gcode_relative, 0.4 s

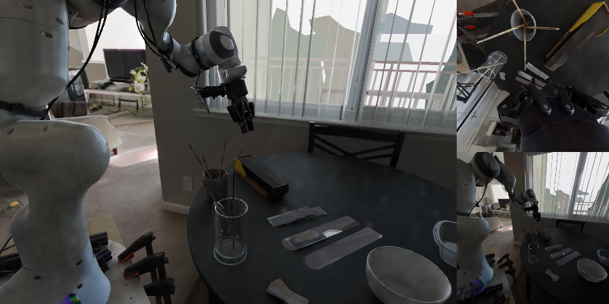R 595 183 275, 6 -43 -90, 92 37 -12, 42. Camera 52 -504 562, 51 76 -39, 83 -56 1

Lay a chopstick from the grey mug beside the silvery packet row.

G91 G1 X0.0 Y-0.1 Z-0.1 A-0.1 B0.1 C0.0 S42.1
